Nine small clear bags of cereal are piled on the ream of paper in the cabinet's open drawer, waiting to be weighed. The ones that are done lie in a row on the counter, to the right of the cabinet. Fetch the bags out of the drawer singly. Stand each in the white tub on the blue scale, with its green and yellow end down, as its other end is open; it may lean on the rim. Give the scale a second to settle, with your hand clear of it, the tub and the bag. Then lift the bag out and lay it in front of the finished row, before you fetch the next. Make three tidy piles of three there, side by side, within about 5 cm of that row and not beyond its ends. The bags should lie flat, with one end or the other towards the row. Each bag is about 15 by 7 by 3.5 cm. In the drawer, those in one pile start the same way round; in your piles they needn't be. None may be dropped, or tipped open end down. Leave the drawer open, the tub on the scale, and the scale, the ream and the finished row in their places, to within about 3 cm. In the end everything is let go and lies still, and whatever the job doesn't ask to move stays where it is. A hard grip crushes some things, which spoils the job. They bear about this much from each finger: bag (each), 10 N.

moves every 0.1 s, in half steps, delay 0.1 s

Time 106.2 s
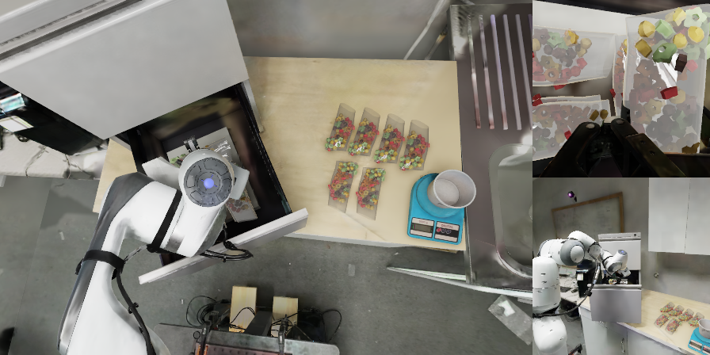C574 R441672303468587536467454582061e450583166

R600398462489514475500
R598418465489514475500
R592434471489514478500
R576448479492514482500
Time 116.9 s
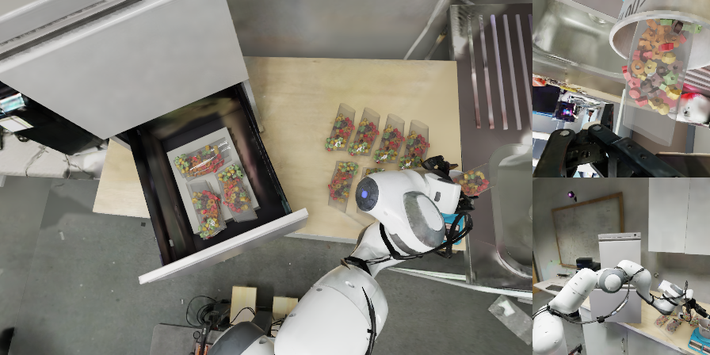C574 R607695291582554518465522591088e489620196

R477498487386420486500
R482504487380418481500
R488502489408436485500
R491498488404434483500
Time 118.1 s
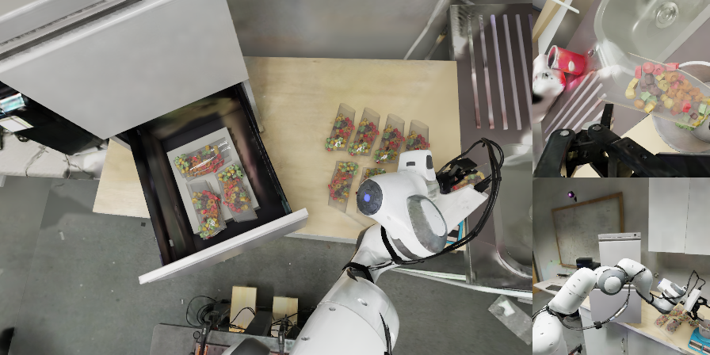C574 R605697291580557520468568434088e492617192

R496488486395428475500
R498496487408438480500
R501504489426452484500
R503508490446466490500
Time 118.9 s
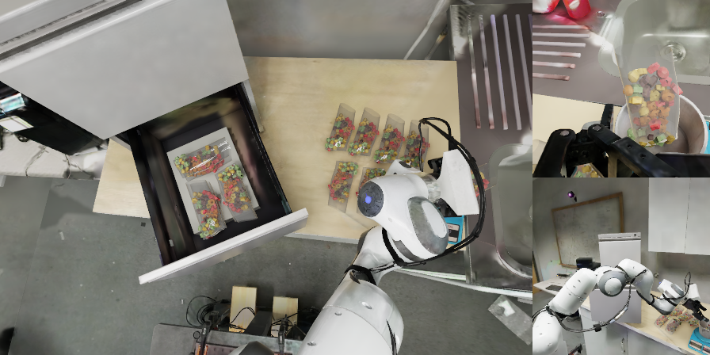C574 R606698290580557519514513402088e493618191

R509516500472482496500
R508510502481488496500
R510504503489494499500
R509500505494498499500
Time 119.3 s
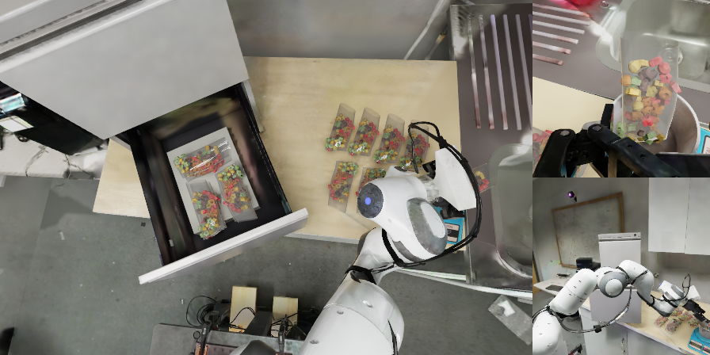C574 R606701289579558519521503402088e493619191

R509498505
R509498505
R509498505
R507500504
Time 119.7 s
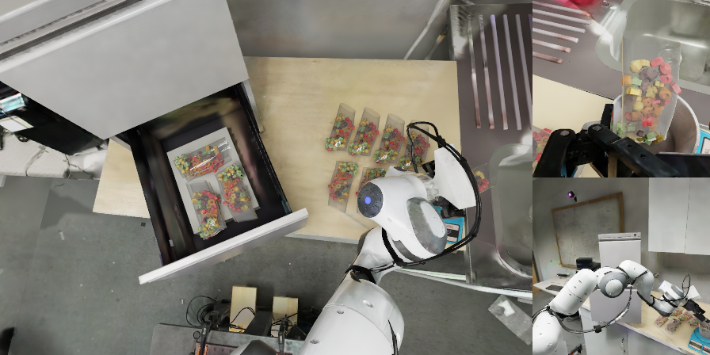C574 R606700290580558519522501402088e494619191

R506500501
hold
hold
hold
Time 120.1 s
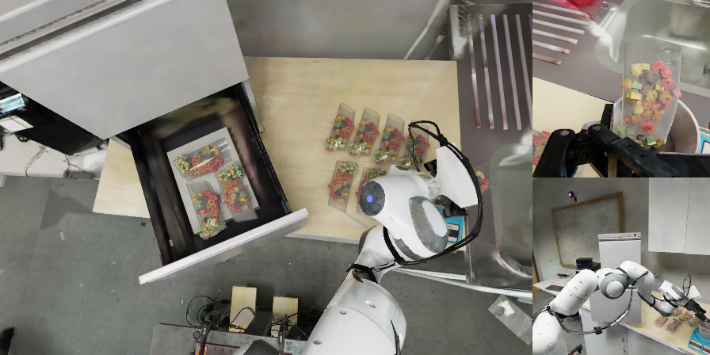C574 R607700290580557518522501402088e495620191

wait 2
R505506503501496498500
R512510507501494498500
R526520510502494497500
R538526514502494497500
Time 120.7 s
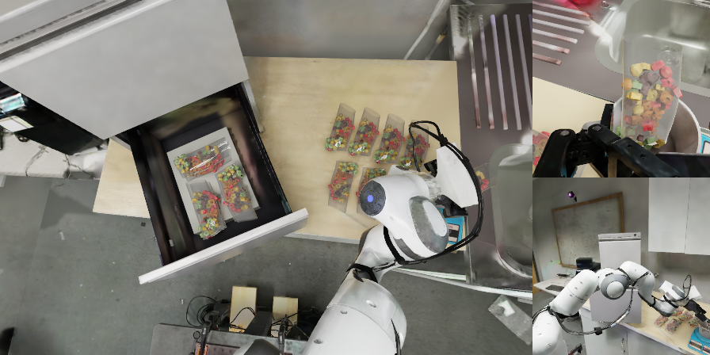C574 R608701290580558518522501402088e495622192

R545530518502494497500
R544530520501494498500
R538526522503494499500
R525516521503494499500
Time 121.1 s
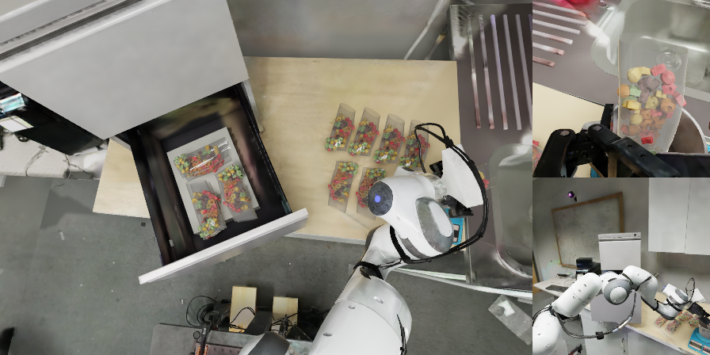C574 R614706290580557518522499402088e498627193

R520512521504494500500
R517508519504494500500
R515508518504494500500
R516510516
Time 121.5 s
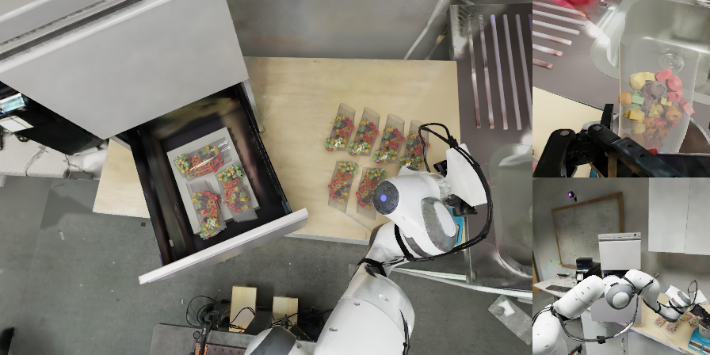C574 R617707291580557518523500403088e500632193

R516512516
R514512515
R510508515
R506504515
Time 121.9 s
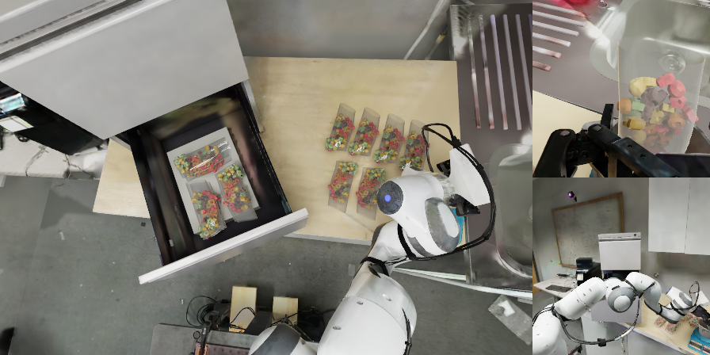C574 R619709292580557519523500403088e502635194

R501502514
R498500512
R498500512
R497500510
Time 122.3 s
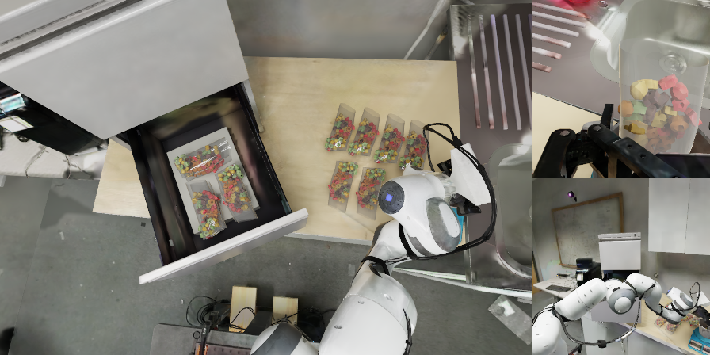C574 R620709293580556519523500403088e502636194

R498502508
R500502504
hold
hold
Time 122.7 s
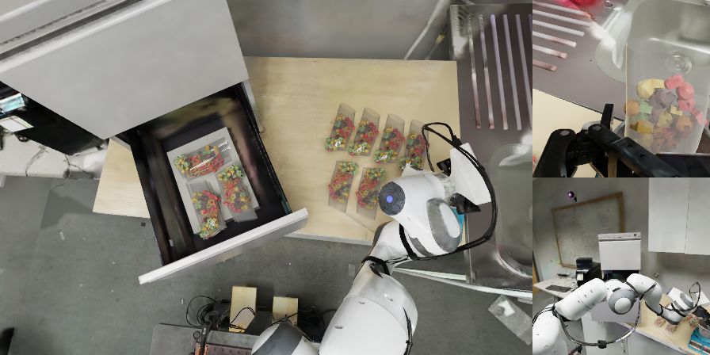C574 R619709294580557521525501403088e502636194

R500500500498500499472
R498498499498502499472
R498498499500502500475
R497500498500502500485
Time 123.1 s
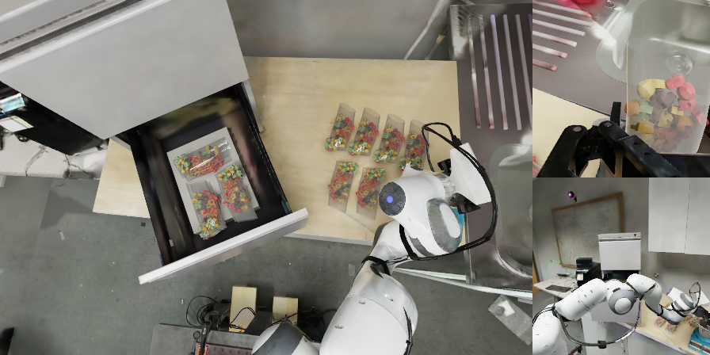C574 R619709294580557521525501403066e502637194

R497500498498502499495
R497500498
R495490497
R493480496
R491450495
R490422494
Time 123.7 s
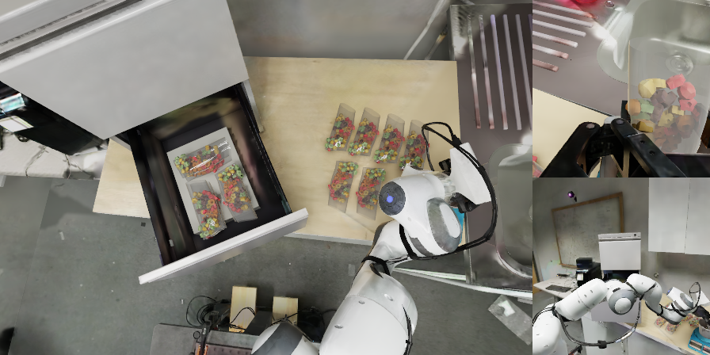C574 R619708294580556522525502403060e502635193

R484382491
R478358485
R476392482
R474438476495502504500
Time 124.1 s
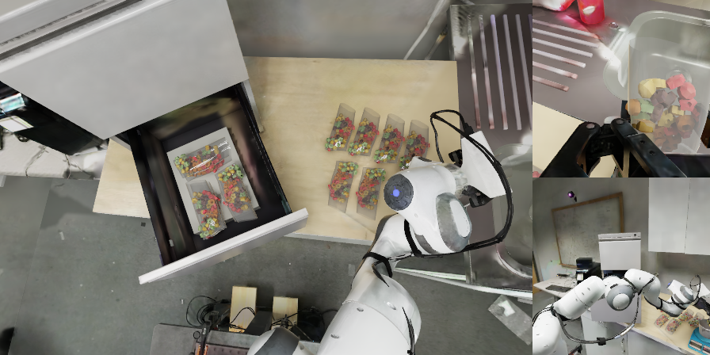C574 R620690296581554523526502403060e501630192

R478482474494502506500
R481508473494502506500
R484512475495502504500
R486506480495502504500
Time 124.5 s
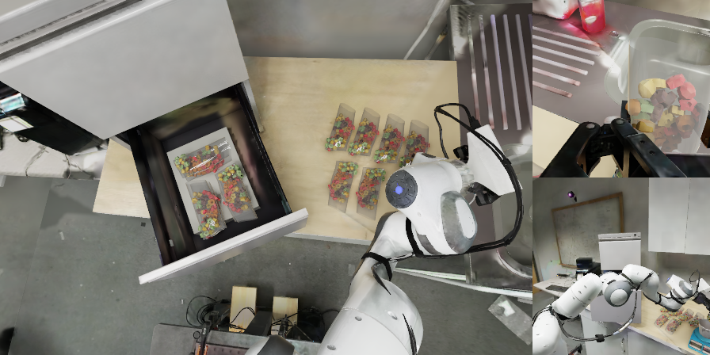C574 R618688295580555522526502403060e499626191

R487498483
R489496487
R493498492
R497502494
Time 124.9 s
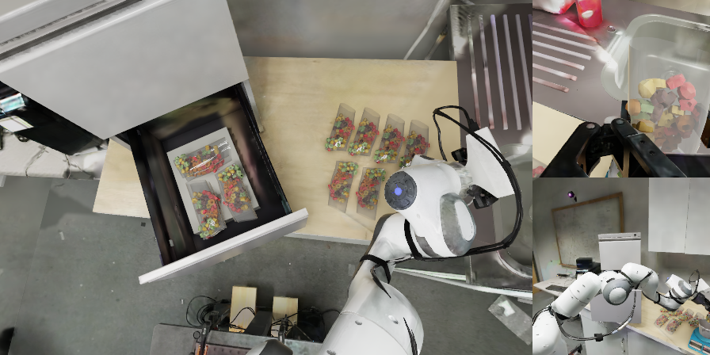C574 R617688293580557521525501403060e499624190

R501504498
R504504500
R505502503
R505500503
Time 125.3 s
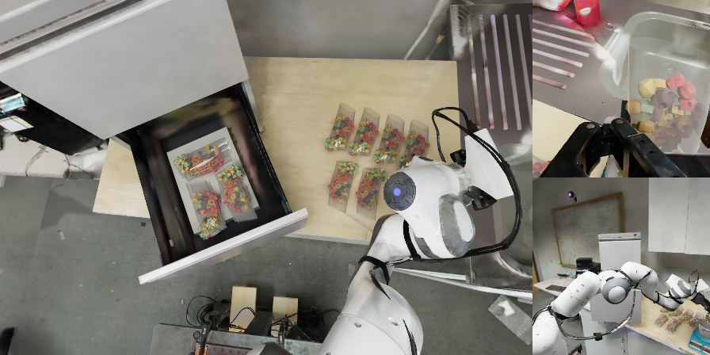C574 R616688292579557520525500403060e498623190

R504500505
R504500505
R504500505
R504500505
R504500505
R504500505
R504500505
R504500505
R504500505
R503500504
hold
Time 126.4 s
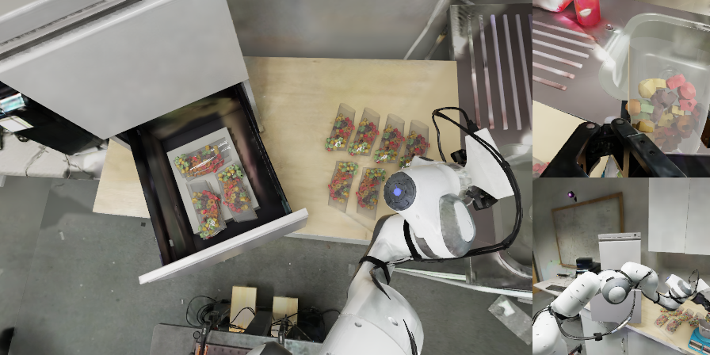C574 R617688293580557521525500403060e498623190

hold
hold
hold
hold
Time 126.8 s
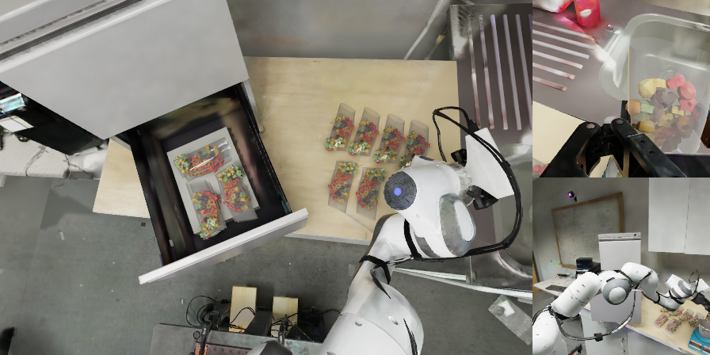C574 R617688293580557521525500403060e499623190

R496464500503502502500
R492428498507504504500
R480414495517512514500
R466412488526520524500
R454438483532524529500
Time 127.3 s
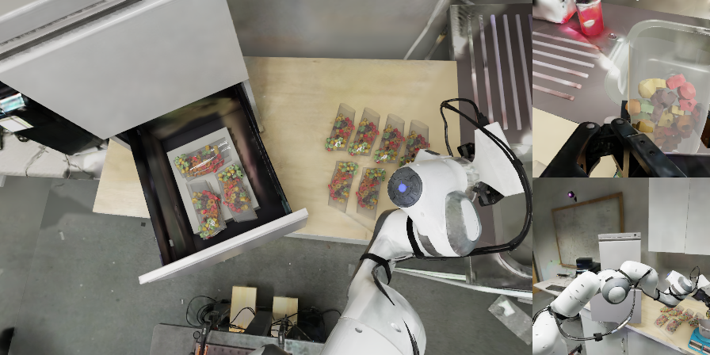C574 R617678295579557522520509403060e498621188

R445468480532526532500
R439496477533530535500
R439512475534532538500
R439516475534534538500
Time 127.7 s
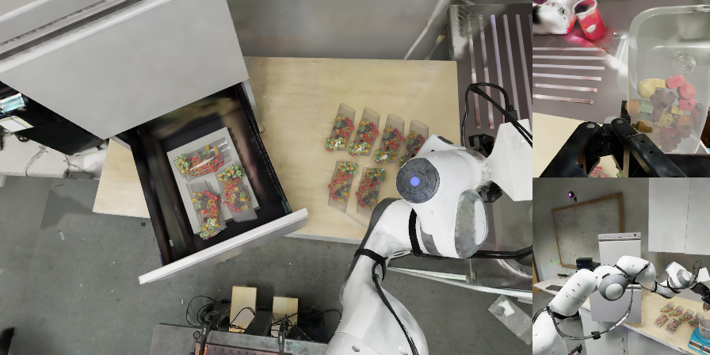C574 R611673295573564523506528404060e496616186

R440516476534536538500
R440518476534536538500
R440520476534538538500
R442524477532538537500
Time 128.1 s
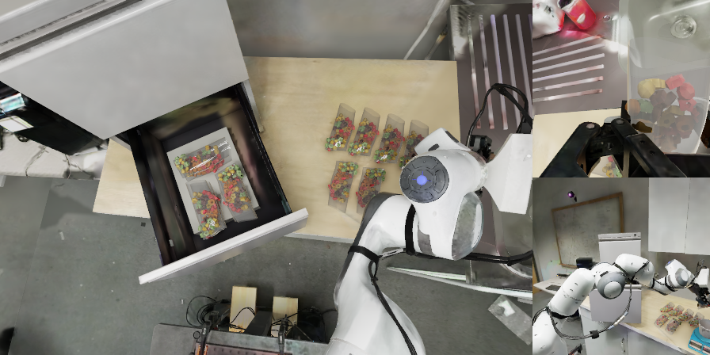C574 R606675295566571524485544411060e495614185

R442524477532538537500
R441526478529540537500
R441528478529540537500
R443528479528540536500
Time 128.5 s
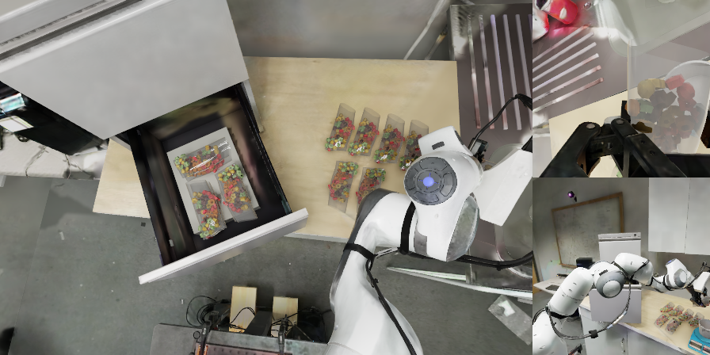C574 R600679295558578525462553424060e495612184

R443528479528542536500
R444528478525542537500
R446528478525542537500
R446526478524542539500
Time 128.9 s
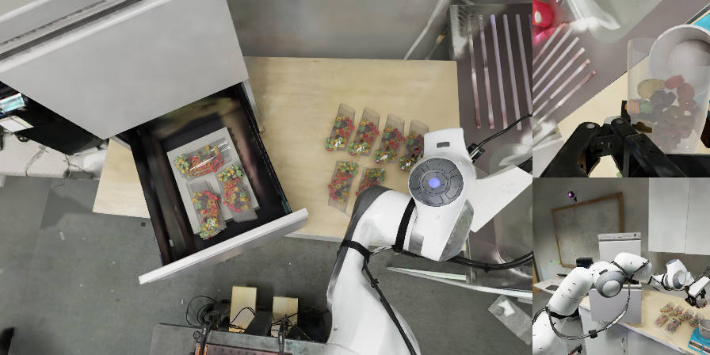C574 R595684295549583527440555441060e495612183

R447528479522544538500
R447528479521544537500
R446528481521544537500
R445530483520544539500
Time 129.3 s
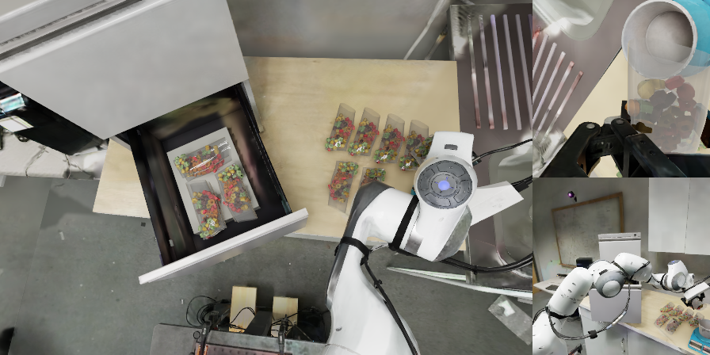C574 R589689295540587528421549462060e495611183

R445532483520544539500
R446534481518546538500
R448538482515546538500
R450542483515546538500
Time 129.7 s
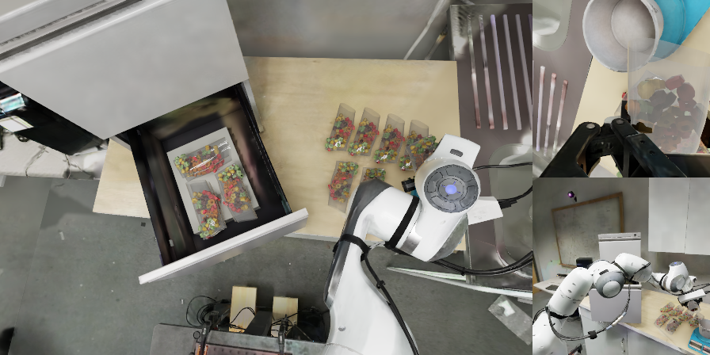C574 R584694295531591529408536484060e495611183

R453542485515546538500
R460548485515546538500
R467552486512546539500
R475568484512546539500
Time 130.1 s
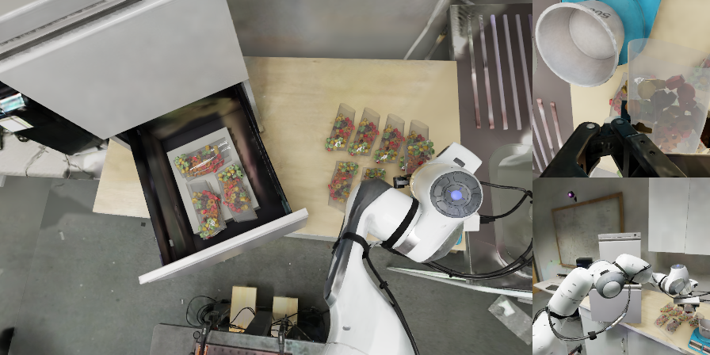C574 R579700295521593531402520507060e496612183

R482580483511546538500
R486592480508536530500
R487596479506526522500
R488586484506518515500
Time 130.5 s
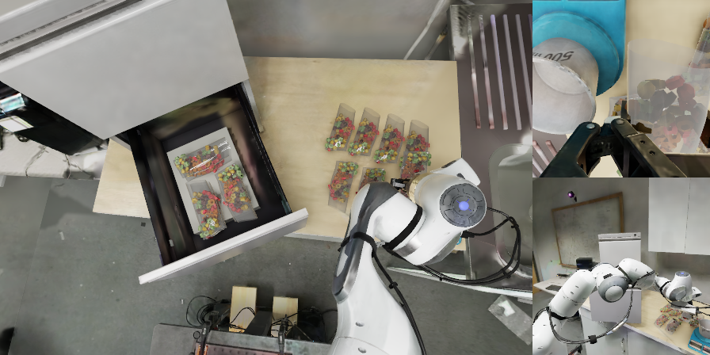C574 R578712292512594531403504525060e499616183

R485584478504512509500
R482576471503508506500
R484564468503506504500
R484554468503506504500
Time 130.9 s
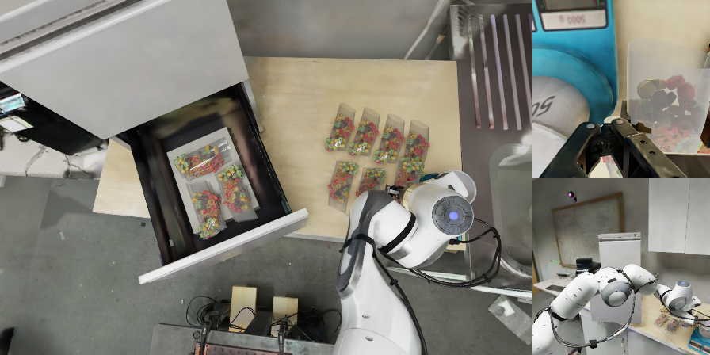C574 R577725290510594532404501527060e501620184

R486544472503506502500
R486538476
R487532479
R489524482
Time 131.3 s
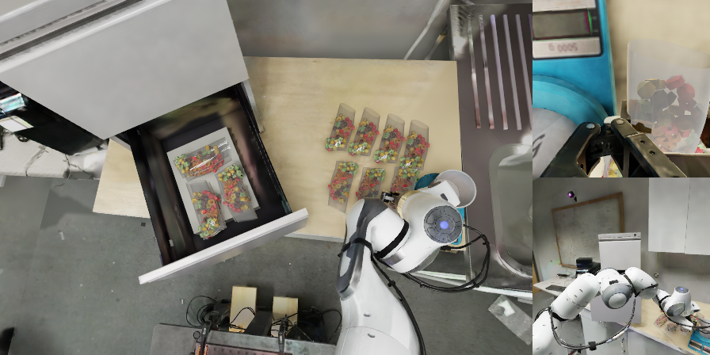C574 R576731288510594532404501528060e502621184

R491520483
R493518484
R494518485
R494520485
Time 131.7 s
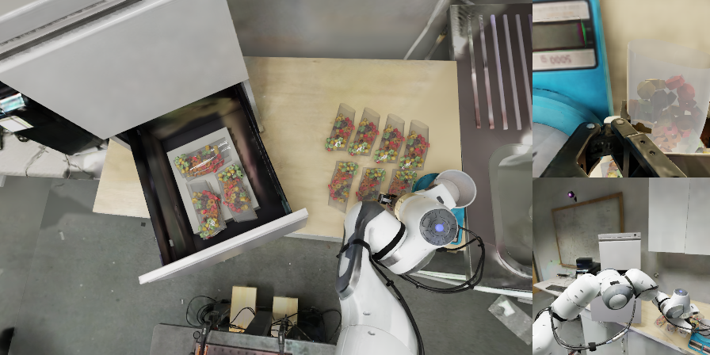C574 R575734287510594532404500529060e503622184

R496522486
R496518486
R496512486
R499506486
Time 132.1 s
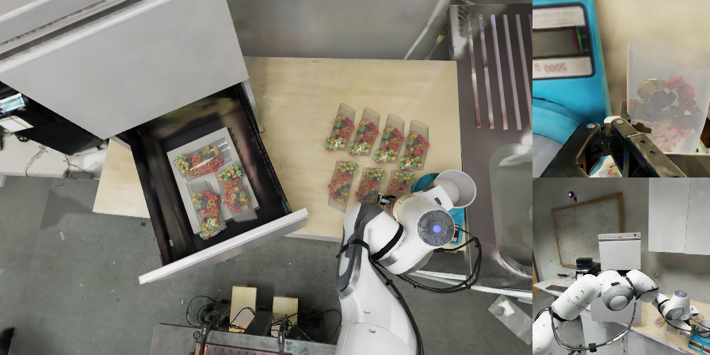C574 R575736287510594532404500529060e503623184

R499504486
R499502486
R498502487
R496502486
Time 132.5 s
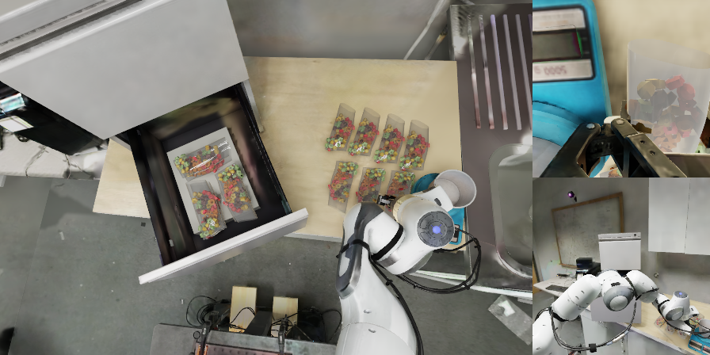C574 R575737287510594533405500530060e503623184

R495500488
R495496493
R494492494
R495490497
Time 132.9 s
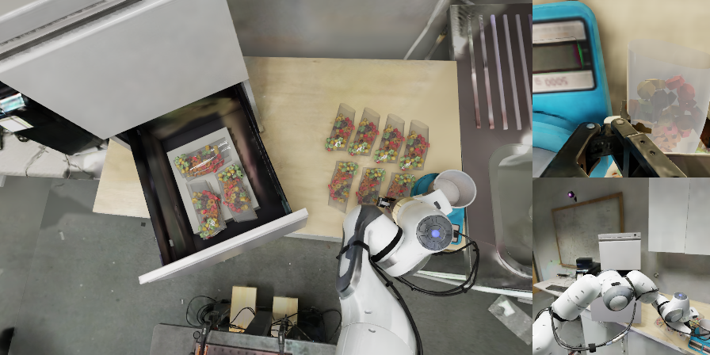C574 R575738285510594533405500530060e503623184

R497492498
R498496499
hold
hold
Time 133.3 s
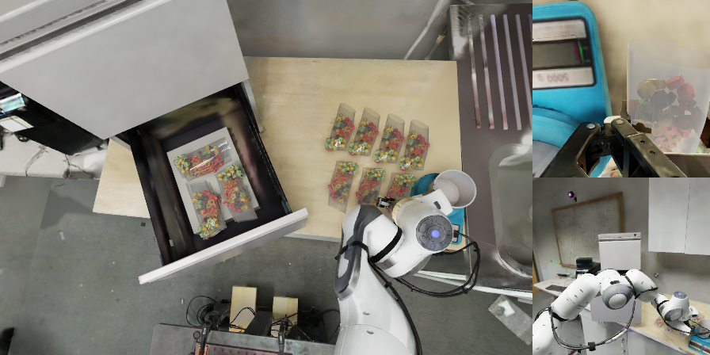C574 R574736285510594533405500530060e503621184

R500504500
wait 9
R501502503499500502514
R501502503500500500514
R501502503500500500512
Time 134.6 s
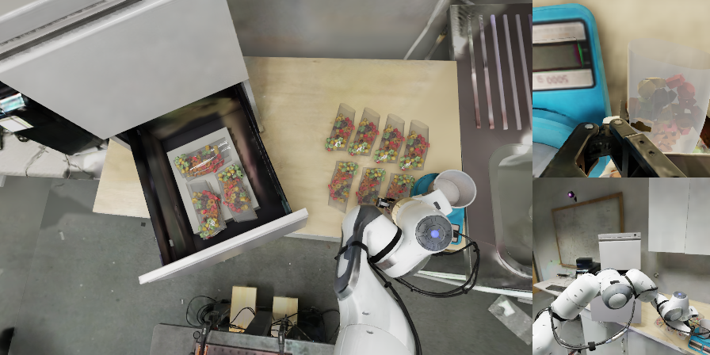C574 R574736285510594533405500530072e503621184

hold
hold
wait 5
R501478503
R499454502498500499500
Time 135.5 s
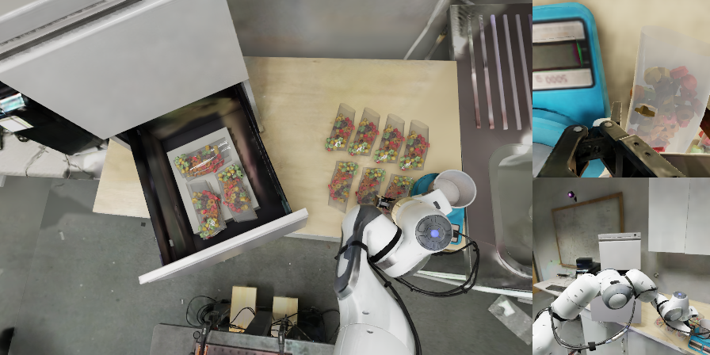C574 R574736285510594533405500530075e502621184

R491422504496498500500
R483396502494498499500
R466370504488498498507
R452354503484498496507
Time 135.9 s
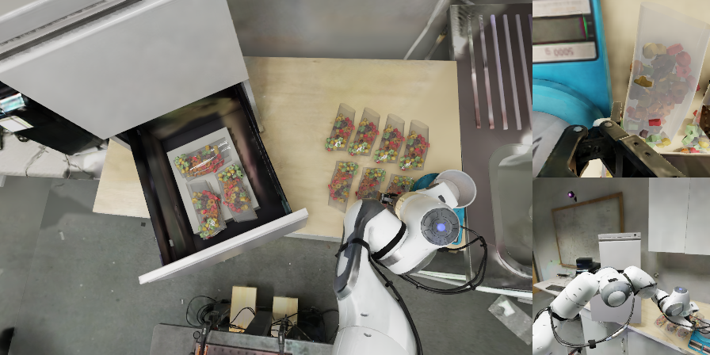C574 R574725288510594532404501528076e499617184

R434350504481498494506
R424350501477498492500
R415360496476498489500
R411368491476498489500
